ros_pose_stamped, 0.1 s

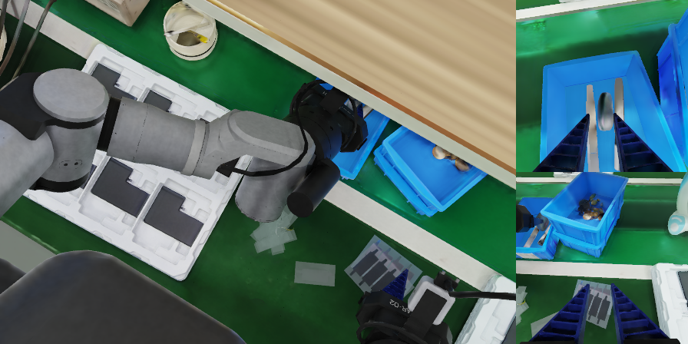R 299 -245 138, 77 5 -64, 7 -100 -1, 30. L 509 -39 49, 73 -12 -67, -17 -99 0, 32. Camera 177 -64 1038, 15 9 -98, 51 -86 0
right_pose: {position: {x: 0.2990, y: -0.2447, z: 0.1383}, orientation: {x: -0.905, y: -0.028, z: -0.424, w: 0.017}}
right_gripper: {position: 0.0297}
left_pose: {position: {x: 0.5085, y: -0.0389, z: 0.0486}, orientation: {x: 0.911, y: -0.078, z: 0.403, w: 0.033}}
left_gripper: {position: 0.0325}

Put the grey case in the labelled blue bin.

right_gripper: {position: 0.0302}
left_pose: {position: {x: 0.4822, y: -0.0335, z: 0.0931}, orientation: {x: 0.911, y: -0.078, z: 0.403, w: 0.035}}
left_gripper: {position: 0.0333}
